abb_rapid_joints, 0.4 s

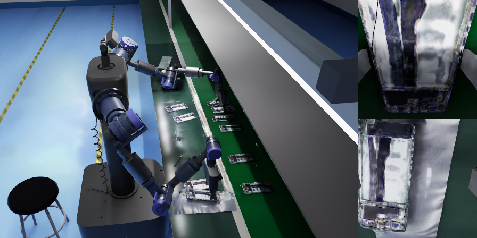R joints 119 -68 -67 -106 13 139 -5, 418 -480 102, 3 -1 -100, 0 -100 1, 90. L joints 31 72 -52 -49 -37 88 145, 713 385 23, 17 1 -99, -11 99 -1, 77. Camera 110 -1553 1289, 12 82 -56, 99 -14 0
T_ROB_R: MoveAbsJ [118.6,-68.2,-67.1,-106.3,12.8,139.4,-5.0], vmax, fine, tool0;
T_ROB_R: g_MoveTo 89.6;
T_ROB_L: MoveAbsJ [31.0,72.0,-52.4,-48.9,-37.3,87.6,144.7], vmax, fine, tool0;
T_ROB_L: g_MoveTo 76.7;

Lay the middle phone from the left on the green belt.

T_ROB_L: MoveAbsJ [31.1,72.0,-52.4,-48.8,-37.3,87.4,145.3], vmax, fine, tool0;
T_ROB_L: g_MoveTo 89.6;
